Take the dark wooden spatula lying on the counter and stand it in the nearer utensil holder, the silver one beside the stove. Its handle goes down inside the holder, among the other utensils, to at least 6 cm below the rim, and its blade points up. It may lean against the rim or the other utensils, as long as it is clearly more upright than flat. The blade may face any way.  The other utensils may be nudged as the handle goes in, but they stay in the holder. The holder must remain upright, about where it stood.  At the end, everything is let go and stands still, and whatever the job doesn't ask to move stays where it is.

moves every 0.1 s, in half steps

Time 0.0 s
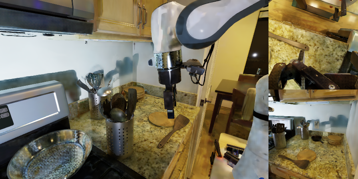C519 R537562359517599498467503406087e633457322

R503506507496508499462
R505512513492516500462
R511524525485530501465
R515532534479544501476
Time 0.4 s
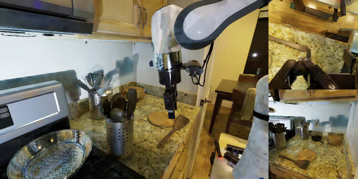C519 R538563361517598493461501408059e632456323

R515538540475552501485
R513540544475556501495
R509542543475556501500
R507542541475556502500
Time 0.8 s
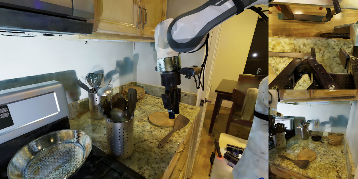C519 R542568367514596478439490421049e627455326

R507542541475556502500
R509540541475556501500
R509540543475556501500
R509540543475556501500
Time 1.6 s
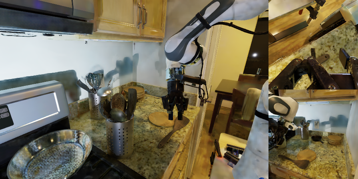C519 R547580378494587452409475466049e616453337

R504536552476556499500
R502536554476556499500
R504536556474556498500
R503536558474556496500
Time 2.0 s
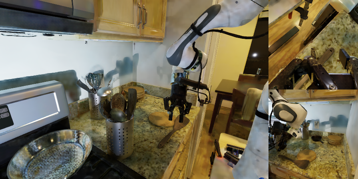C519 R549585384481581444404472493049e610453344

R505538559474556496500
R505536559474556496500
R507536559474556496500
R507536557474554498500
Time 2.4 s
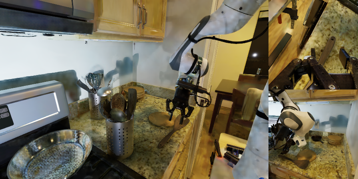C519 R551591391466575443406474521049e605454353

R504524544480540497500
R503520540480536497500
R500516537480534499500
R498512534480534499500
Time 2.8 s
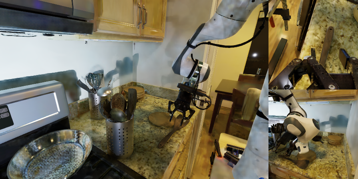C519 R553596396457571444411477539049e601456359

R500506529484526500500
R500504527484524500500
R497500524485522501500
R497500524485522501500
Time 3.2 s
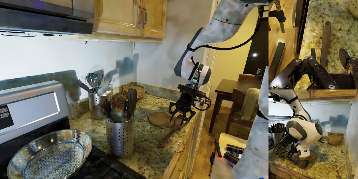C519 R554598399451568445415479549049e599457363

R499502524485522501500
R499502524485522503500
R499502524485522503500
R497498520487516501500
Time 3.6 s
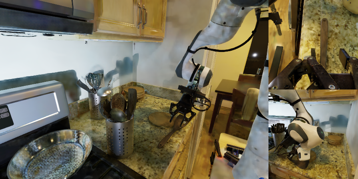C519 R554600401447566447420481557049e598459366

R496496516489512502500
R493492513492508500500
R491490510494508501500
R491488510494506501500
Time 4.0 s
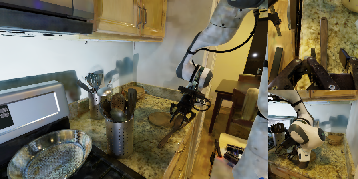C519 R555600401446565447421482558049e597459367

R491488510493506503500
R494490509495506503500
R498494508
hold
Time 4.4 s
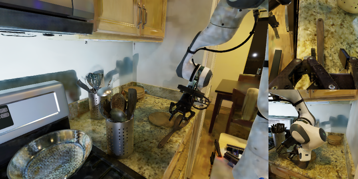C519 R554599402444563447423483561049e597459368

hold
hold
hold
hold
R498516500500498500486
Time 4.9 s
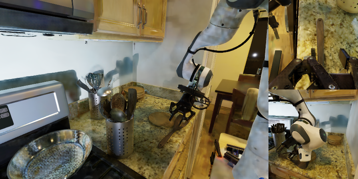C519 R554599403444563447423483561048e597460368

R498532500500500500486
R498546502500500500489
R498552500
R498548500504496501500
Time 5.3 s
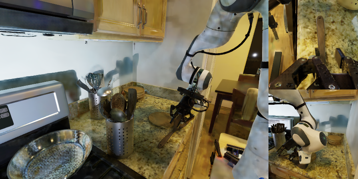C519 R554603402443562447424485563035e595462371

R498544502506494499500
R497538503506494499500
R499534504506494499500
R499528504508496500500
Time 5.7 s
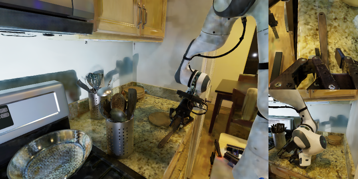C519 R553607402443562446424485563035e592464375

R500528502508496500500
R500528502508496500500
R502530502508496500500
R502528502508496500500
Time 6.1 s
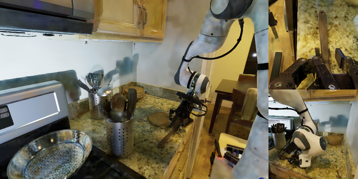C519 R553609402443561446424485563035e591465376

R503524505508496500500
R503520505508496500500
R503516505508496500500
R502514502508496500500
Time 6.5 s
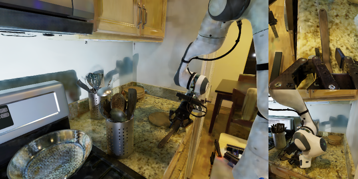C519 R553610402443561445424485563035e590466377

R502512502508496500500
R502510502508496500500
R502508500
R502504498
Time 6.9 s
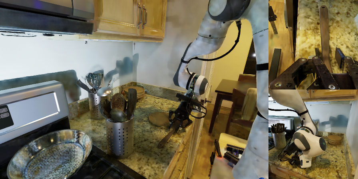C519 R553611403444563447423483561035e590466377

R503502497
R503500497
R501498494
R501498496
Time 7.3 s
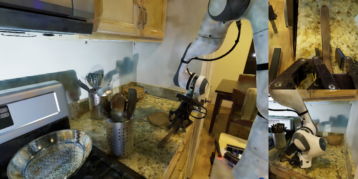C519 R553612403444564447422483561035e590466378

R501498496
hold
hold
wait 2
R498496500500500500464
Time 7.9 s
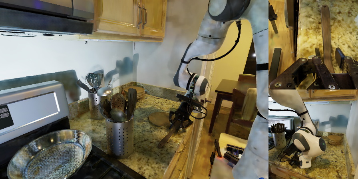C519 R554612403444563447422483561034e590466377

R498496500500500500464
R498496500500500500467
R498496500500500500473
R498496500500500500473
R498496500500500500473
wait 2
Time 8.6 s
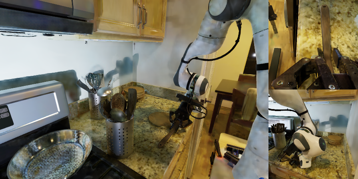C519 R553611403444563447423483561026e590466377

hold
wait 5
R494484492506496499490
R485468484512490501490
R469440472524482501490
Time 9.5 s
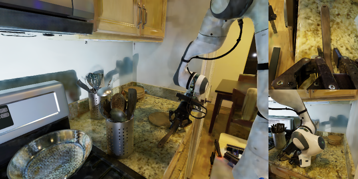C519 R552610402444565448422481559026e591464374

R460416460534474502490
R456400451540468503490
R455390445544466504490
R460388444544466504490
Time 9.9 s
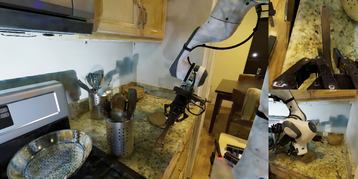C519 R544598397451573453415469542026e600456358

R462388444544468504490
R463392446544468504490
R463394448544470504490
R462398450544470504490
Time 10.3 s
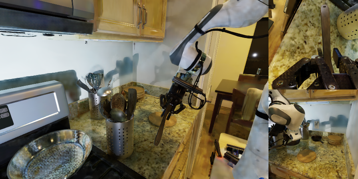C519 R536582390455581462411460519026e615453339

R462400450544470504490
R462402452544468504490
R461404454544468504490
R461406456544470504490
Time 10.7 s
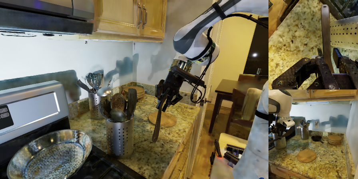C519 R529568383458587473411455495026e628456323

R461406456544470504490
R460410458544470504490
R460412458544470504490
R457414462544468504490
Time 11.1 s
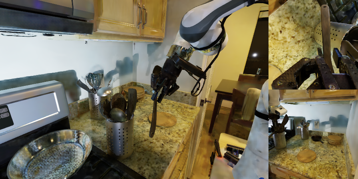C519 R523555377458590486415456472026e638461313

R455416463545468502490
R450416466543468502490
R446416469542470504490
R443420473542468504490
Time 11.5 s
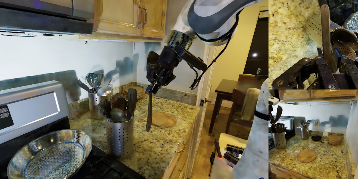C519 R516543372456590500422462450026e644465308

R440424474542468504490
R440430476543468502490e492502488
R437434479545466502490e486498491
R436442485545464502490
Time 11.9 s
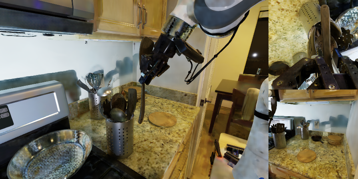C519 R508533367452586513431472433026e645467305

R434448491545464500490
R435460495543466500490
R438470500539468499490
R442478503533472497490
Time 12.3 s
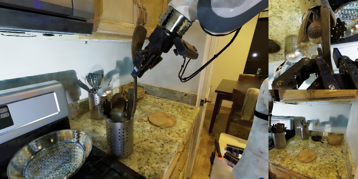C519 R501527366446581524442485420026e644468304

R455488506522478495490
R457494509517482496490
R458496511515484495490
R458496511517484496490
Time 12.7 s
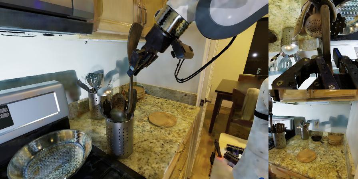C519 R498525366444578528447491416026e643467304

R458498511518484494490
R460498513518484494490
R460500513516484493490
R464500514513486495490
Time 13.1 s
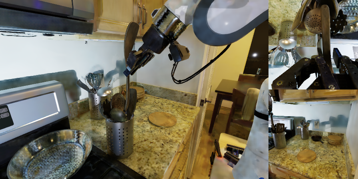C519 R495525366442575530451497413026e641466305

R471500512510490494490
R475500511506492493490
R479500512506494493490
R479498510504494493490
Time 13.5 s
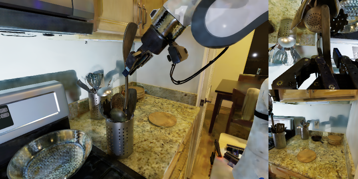C519 R494525366441575531452499412026e640465305

R479498510504494493490
R480500508503494495490
R484502507
R491502502
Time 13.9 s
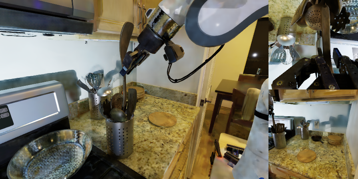C519 R492525368442576531455502411026e637463306

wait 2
R507498497
R507500497
R507500497
R507500497
R507500497
R507500497
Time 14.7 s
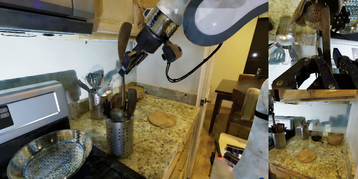C519 R491525368442576530455502411026e636463307

R507500497
R507502497
R506504499
R506504499
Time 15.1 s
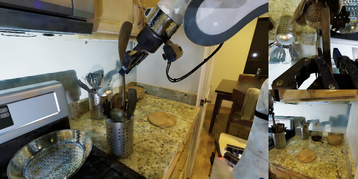C519 R491525368442576531455502411026e636463306

R504504499
R502502498
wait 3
R501516496
R502530492
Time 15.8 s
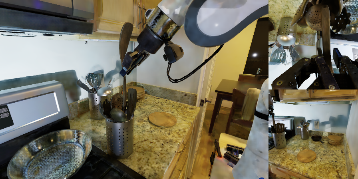C519 R492526368443576531455502411026e637463306

R502556492
R500572492
R495584495
R491590496497502505490
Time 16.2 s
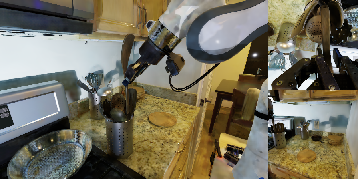C519 R494536367444577531456504410026e635463307

R489592495497502505490
R487592495494502507490
R486590497494502507490
R486590499494502507490
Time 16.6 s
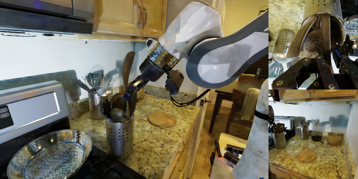C519 R495549366444577531456504410026e630460309

R486586499496504507490
R487578503497504505490
R488566506497504505490
R490544508497504505490
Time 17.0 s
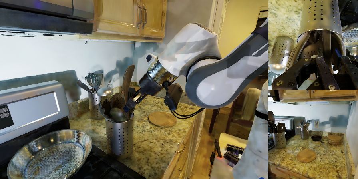C519 R494560365444577530456504410026e622457312

R490536510497504505490
R490530508497504505490
R490528508498504508490
R490526506498504508490
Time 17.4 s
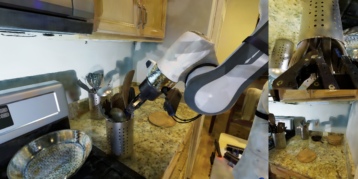C519 R494564366444577530456504410026e617456314

R491524504498504508490
R491522504497504505490
R491522504497504505490
R489518504497504505490
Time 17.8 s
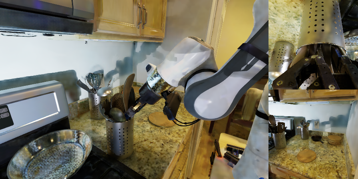C519 R495567366444577531456504410026e613456315

R489512504496502507490
R489506504496502507490
R491504504497502505490
R493504505497502505490
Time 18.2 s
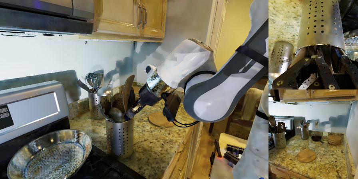C519 R494568366444577530456503410026e612455315

R493504505497504505490
R493504505497504505490
R495504503
R496502499
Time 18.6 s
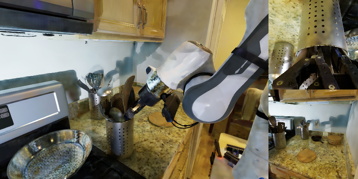C519 R494569366443576530455501411026e610455317

R497498497
R497496495
R499496496
R498496498
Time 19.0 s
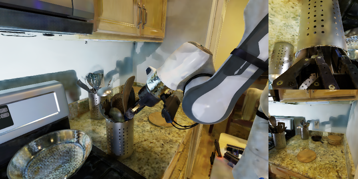C519 R493569366442576530454501411026e609455317

R498496500
R500496500
R500496500
R500496502
R500496502
R500496502502500498516
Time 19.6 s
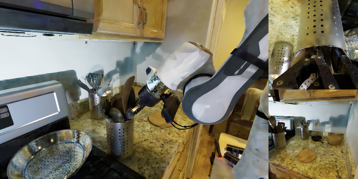C519 R493569366442576530454501411026e609455317

R500496502502500498516
R502496502502500498516
R502498502500500498509
hold
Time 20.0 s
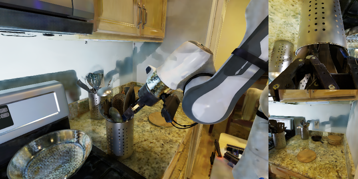C519 R493568366442575531454501411042e610455316

R502504500
R502504500
R502504500
hold
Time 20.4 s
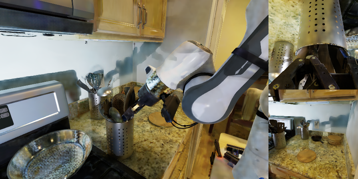C519 R493568366443576531454501411042e610455316

hold
hold
R504492499
R507482497
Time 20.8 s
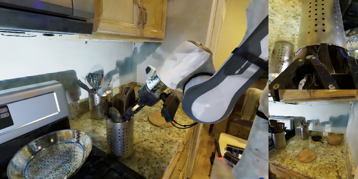C519 R493568366443576530454501411042e611455316

R519480490
R531480482498498498500
R554482469495498487507
R576486462491498477507
